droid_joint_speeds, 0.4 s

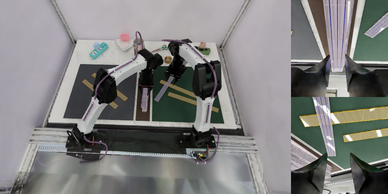R joints 15 118 100 -74 1 49, 347 -182 89, -2 0 -100, -55 -84 1, 44. L joints -47 138 130 -86 0 -43, 271 -23 80, -5 5 -100, -7 -100 -5, 27. Camera -199 -35 866, 49 1 -87, 1 -100 -1

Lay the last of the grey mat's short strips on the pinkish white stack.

[0.00, 0.00, 0.00, 0.00, 0.00, 0.00, 0.48, 0.00, -0.01, -0.10, 0.10, 0.00, -0.01, 0.76]
